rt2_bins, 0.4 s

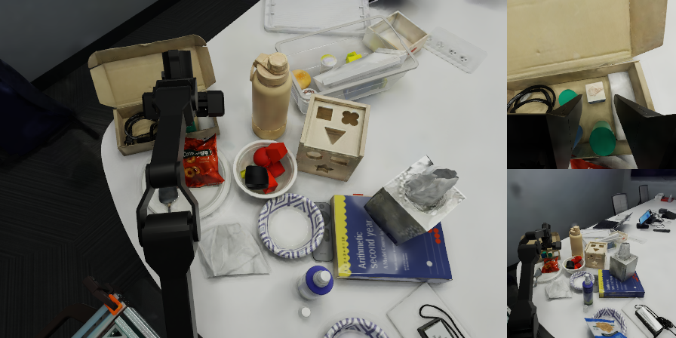R 421 470 74, 32 50 -81, 74 -66 -11, 38. Camera 156 3 761, 32 29 -90, 66 -75 0

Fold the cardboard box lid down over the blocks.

0 101 187 143 148 79 134 136
